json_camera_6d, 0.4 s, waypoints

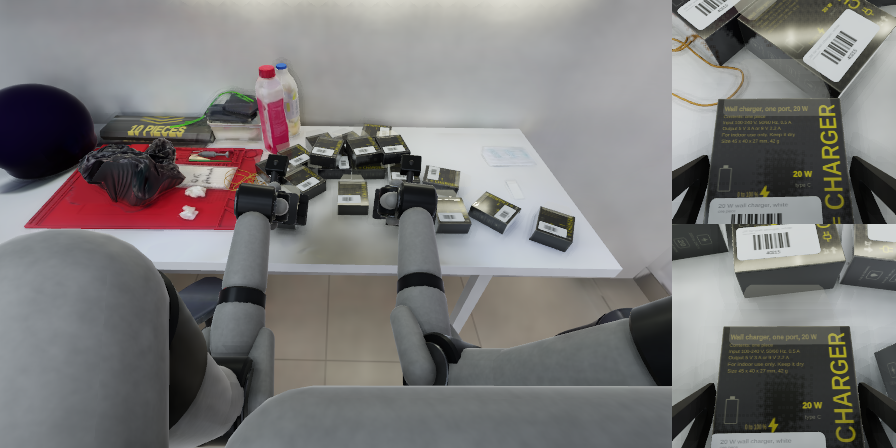R 160 -39 795, 13 -1 99, 99 12 -13, 90. L -123 -37 787, 10 -1 99, 99 11 -10, 89. Base. Camera 562, 0 -70 -72
{"right": {"position": [0.160, -0.039, 0.795], "rotation": [0.115, -0.993, -0.024, 0.985, 0.117, -0.125], "gripper": 0.090}, "left": {"position": [-0.123, -0.037, 0.787], "rotation": [0.105, -0.994, -0.022, 0.989, 0.107, -0.100], "gripper": 0.089}, "base": [0.000, 0.000, 0.000]}

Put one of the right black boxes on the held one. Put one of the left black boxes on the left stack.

{"right": {"position": [0.160, -0.038, 0.795], "rotation": [0.116, -0.993, -0.025, 0.985, 0.118, -0.124], "gripper": 0.058}, "left": {"position": [-0.123, -0.036, 0.788], "rotation": [0.105, -0.994, -0.022, 0.989, 0.107, -0.100], "gripper": 0.058}, "base": [0.000, 0.000, 0.000]}
